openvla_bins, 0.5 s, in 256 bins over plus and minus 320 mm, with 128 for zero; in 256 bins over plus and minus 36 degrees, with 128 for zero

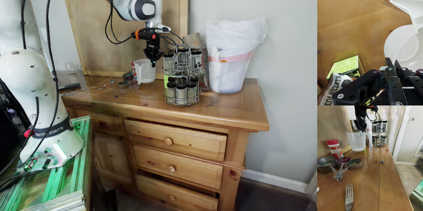R -31 -231 909, -2 86 52, -78 -34 53, 4. Camera 354, -9 -88 -46

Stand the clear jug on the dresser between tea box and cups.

129 134 131 129 128 127 1
